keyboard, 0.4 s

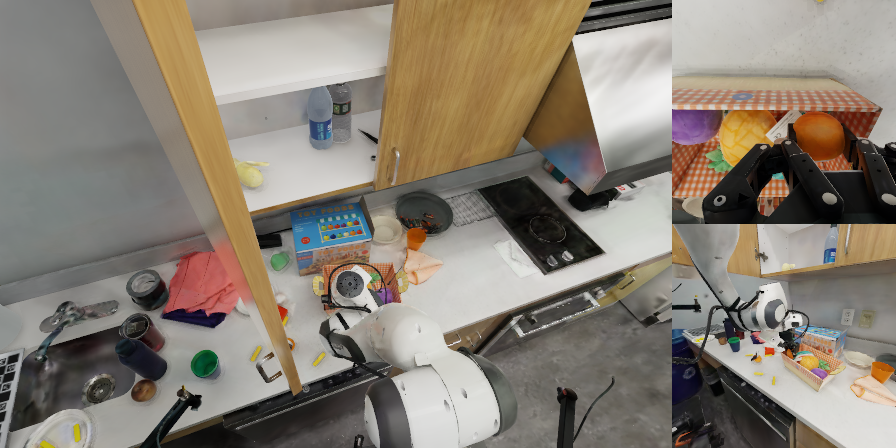R 16 1064 520, -4 94 34, -100 -2 -9, 45. Camera 1174, 0 78 63, 100 0 0

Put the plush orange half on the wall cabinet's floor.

> d3 r111 i4 q1 j1 x41
